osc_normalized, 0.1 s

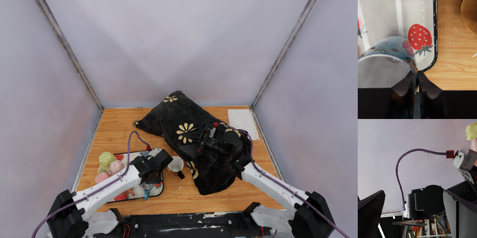R 268 -4 317, 46 89 -2, -18 7 -98, 80. L 178 135 102, 34 2 -94, -1 -100 -3, 6. Camera -66 33 891, 62 -3 -79, -4 -100 1

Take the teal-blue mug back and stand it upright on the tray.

[0.000, 0.000, 0.000, 0.000, 0.000, 0.000, -0.89, -0.002, 0.001, -0.006, 0.002, 0.004, -0.003, 1.00]
